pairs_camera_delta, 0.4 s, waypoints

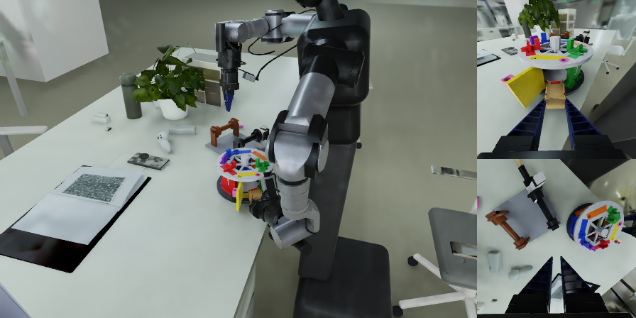R -39 -197 1411, 4 91 40, 28 38 -88, 17. L 70 136 1235, -31 -23 92, 95 -17 27, 40. Camera 834, 0 -84 -54

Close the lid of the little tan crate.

R: position x=+0 y=+0 z=+0 rotation rx=+0.2 ry=+0.1 rz=-0.1 grip=+1 | L: position x=-10 y=-18 z=+24 rotation rx=+0.2 ry=-0.1 rz=+0.2 grip=-15
